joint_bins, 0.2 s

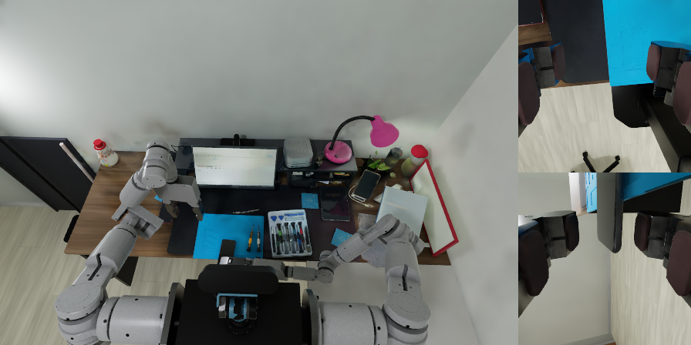R joints -34 70 125 86 -98 -47 62, 293 115 12, 16 95 -28, -6 -27 -96, 68. L joints -150 -89 129 -110 -66 142 -77, 440 270 207, 0 0 -100, -14 -99 0, 98. Camera -104 -39 1334, 57 1 -82, 3 -100 1

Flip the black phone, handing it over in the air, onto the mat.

126 128 128 129 131 128 123 77 128 128 128 128 128 128 128 238
